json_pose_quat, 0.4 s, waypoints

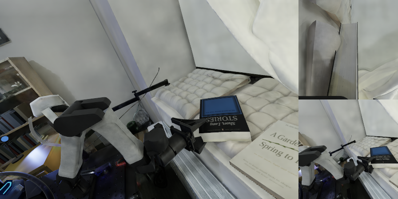R 534 -35 93, 90 43 -7, 6 4 100, 74. Camera 400 -387 457, -1 91 -42, 90 -17 -39
{"arm": {"position": [0.534, -0.035, 0.093], "rotation": [0.365, 0.389, 0.621, 0.575], "gripper": 0.074}}

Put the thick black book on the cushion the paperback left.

{"arm": {"position": [0.540, -0.028, 0.083], "rotation": [0.357, 0.392, 0.624, 0.574]}}
